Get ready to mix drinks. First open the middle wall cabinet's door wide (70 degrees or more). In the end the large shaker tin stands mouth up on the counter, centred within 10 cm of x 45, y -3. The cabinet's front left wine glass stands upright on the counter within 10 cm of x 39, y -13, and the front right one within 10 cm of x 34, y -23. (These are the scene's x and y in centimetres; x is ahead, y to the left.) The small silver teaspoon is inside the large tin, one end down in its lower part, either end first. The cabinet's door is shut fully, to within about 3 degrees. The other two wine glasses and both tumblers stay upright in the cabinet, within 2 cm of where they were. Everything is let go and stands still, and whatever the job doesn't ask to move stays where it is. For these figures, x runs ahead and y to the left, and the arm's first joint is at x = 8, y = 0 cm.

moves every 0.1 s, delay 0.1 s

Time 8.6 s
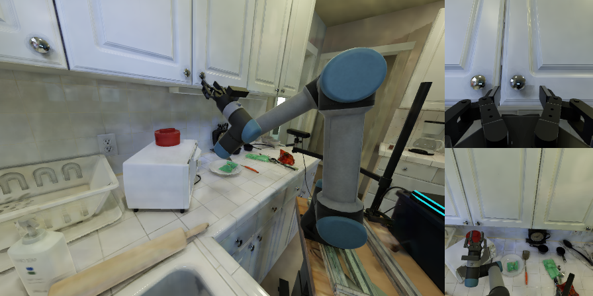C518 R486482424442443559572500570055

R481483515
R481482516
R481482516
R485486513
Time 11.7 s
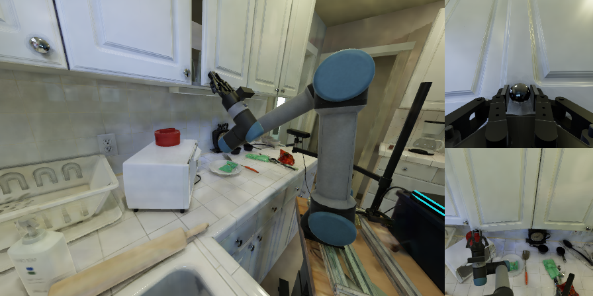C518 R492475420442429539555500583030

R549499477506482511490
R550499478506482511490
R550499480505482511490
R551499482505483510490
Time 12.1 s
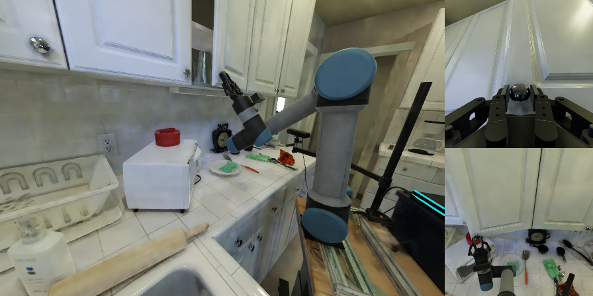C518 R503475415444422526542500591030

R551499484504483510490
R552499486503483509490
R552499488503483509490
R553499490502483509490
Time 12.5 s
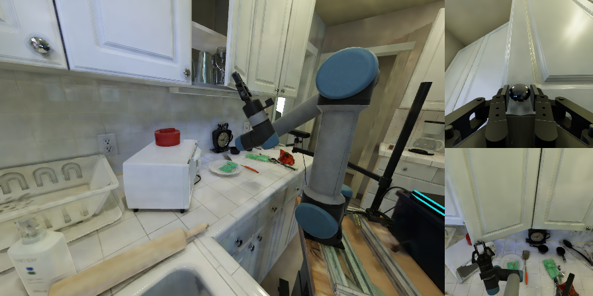C518 R515475411447417516528500596030

R553499492502483508490
R553499494501483508490
R553499496501483507490
R553499498501483506490
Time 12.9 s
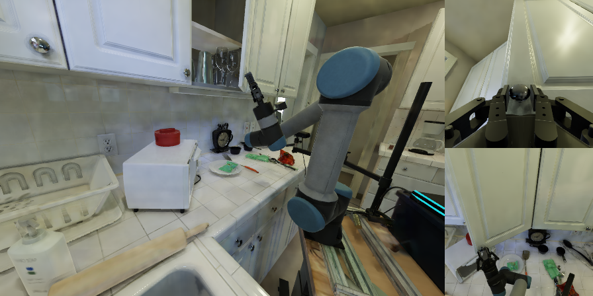C518 R527475409451413507513500599030

R553499500500483506490
R553499502500483505490
R552499504500483504490
R552499506500483504490
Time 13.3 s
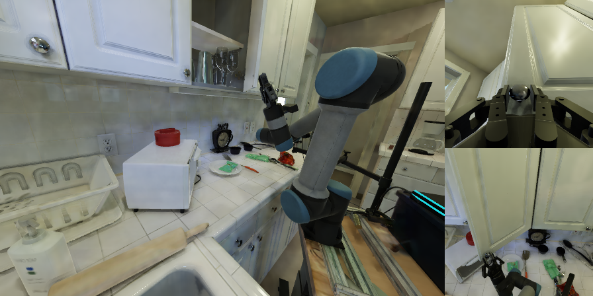C518 R539475409455411499499500600030

R551499508499483503490
R551499510499483502490
R551499512499483502490
R550499514499483501490
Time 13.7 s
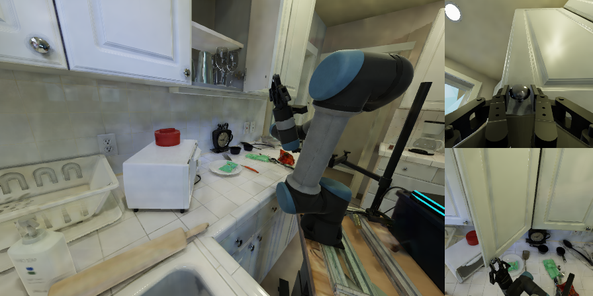C518 R551475411457410493484500599030

R550499516499483501490
R549499517499483500490
R548499519500482500490
R547499521500482500490
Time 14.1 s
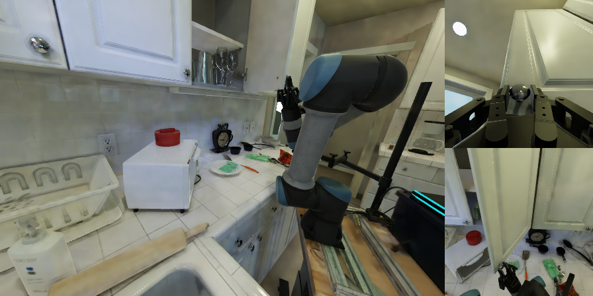C518 R563475414459409487470500595030

R546499523500482500490
R546499525499482500490
R545499527499483500490
R544499528499483500490
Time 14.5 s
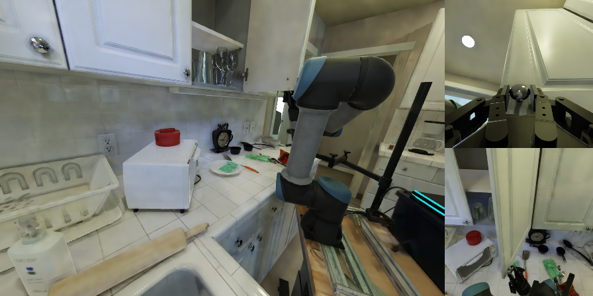C518 R574475419462410481456499590030

R542499530499483500490
R541499531499483500490
R537499530499484500490
R532499528499486500490
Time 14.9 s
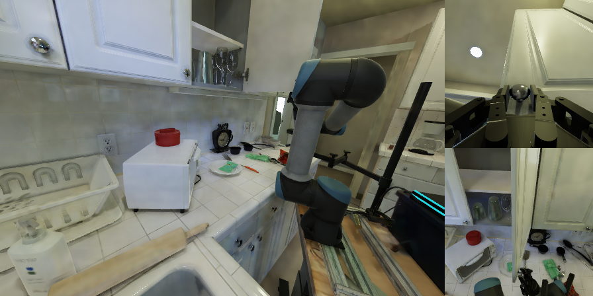C518 R584475426465410476444500583030

R525499523499489500490
R518499518499492500490
R511499513499495500490
R507499508500497500490
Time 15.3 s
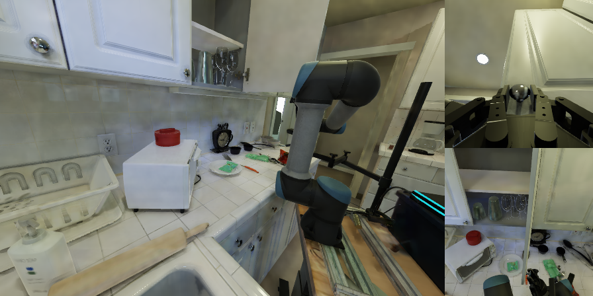C518 R591475431468409472435500576030

R503499505
R501499503
R500499502
hold
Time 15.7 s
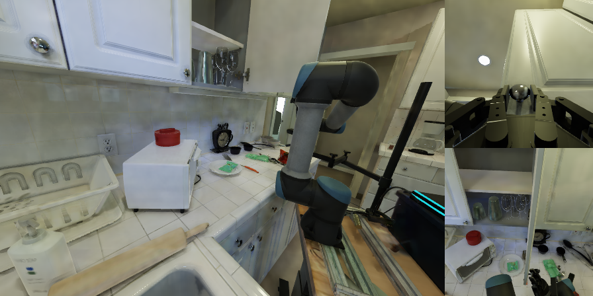C518 R592475433468409472434499575030

hold
hold
R499499501499500500518
R500499501499500500518
R500500501499500500518
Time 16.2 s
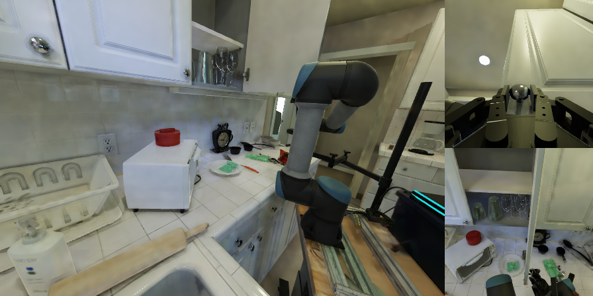C518 R592475433468410471434499575030

R500500501499500500518
R502502499502506495514
R504505497504513490500
R507508496508521484500
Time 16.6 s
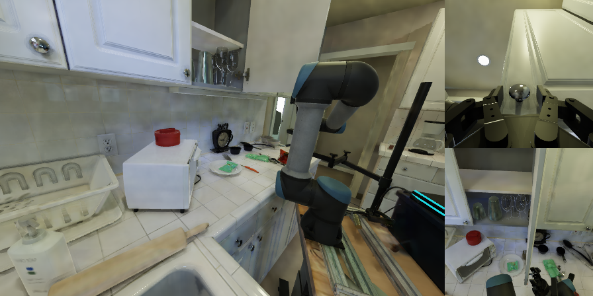C518 R592475433467410472435500576048

R509511494510527480500
R510512493512530477500
R510514493513532475500
R504518490511532479512
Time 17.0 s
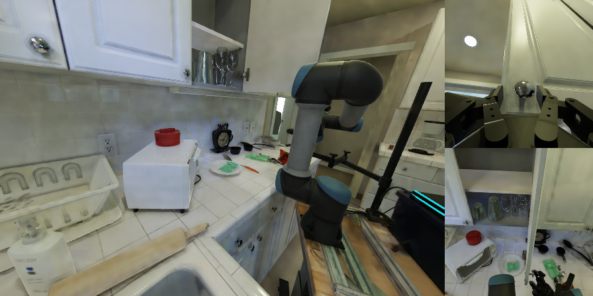C518 R595477432449418474451503587048

R497522487509530484512
R478531479504525498512
R461538472499519512512
R442537471497518519527
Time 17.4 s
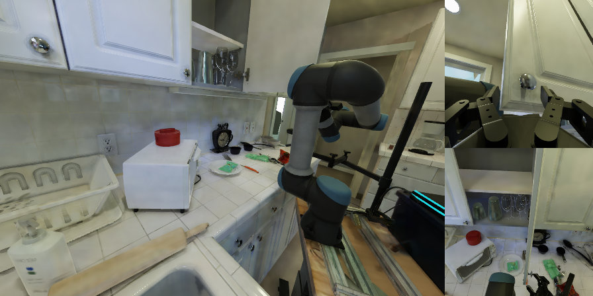C518 R594482429434427483475501597059

R428533471495518522525
R419515482495522514525
R414499492494526506525
R413483503494530497511
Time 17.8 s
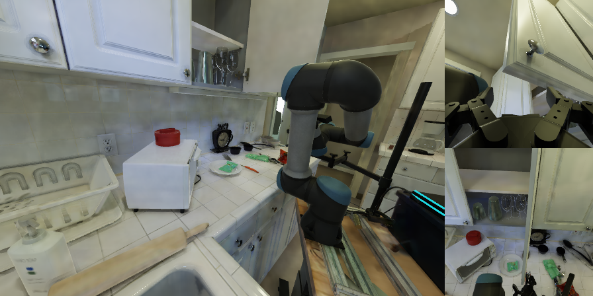C518 R579489423445417496490501600079

R412472510494532490500
R415467514494532486500
R433473511495525487500
R437472511495524486500
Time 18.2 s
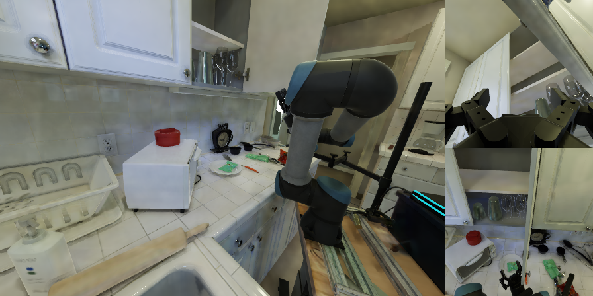C518 R559483426443419515516507598085

R448479509496519488500
R448476510496520488500
R455481509497516489500
R449477511496519488500
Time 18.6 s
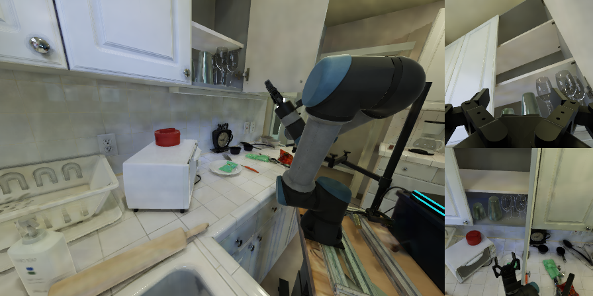C518 R546477428440425529534508594085

R457482510497516490500
R447476513495521488500
R438472516494525485500
R433467518491529481500
